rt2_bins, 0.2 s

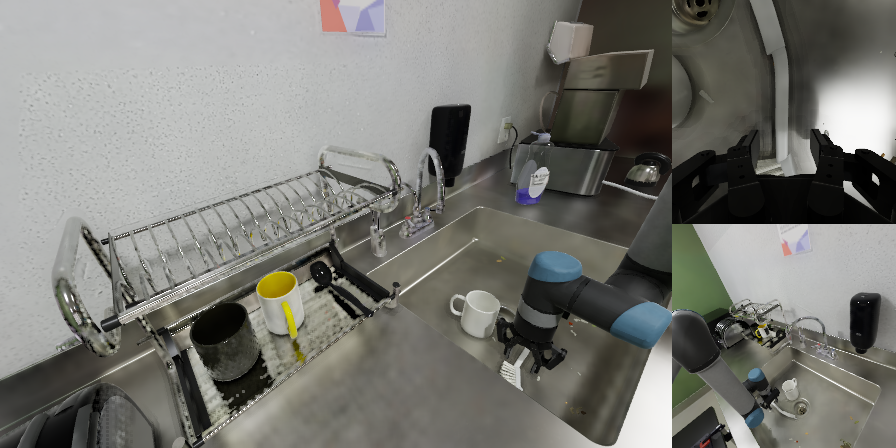R 467 96 -141, -1 0 -100, -100 -6 1, 46. Camera 368 664 510, 73 -49 -48, -60 -80 -10

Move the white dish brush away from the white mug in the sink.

0 128 128 128 128 129 128 238
